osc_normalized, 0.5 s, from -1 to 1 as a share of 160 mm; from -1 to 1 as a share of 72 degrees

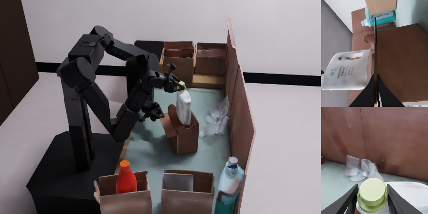R 494 -59 307, 90 25 -35, 26 -97 0, 45. L 397 -48 92, 69 -71 10, 21 8 -97, 2. Camera 542 -1551 1193, -9 82 -56, 99 10 0

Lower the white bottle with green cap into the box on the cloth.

[0.001, 0.009, -0.628, 0.001, -0.003, -0.001, 1.00, 0.006, 0.004, 0.004, 0.000, -0.001, 0.002, 1.00]
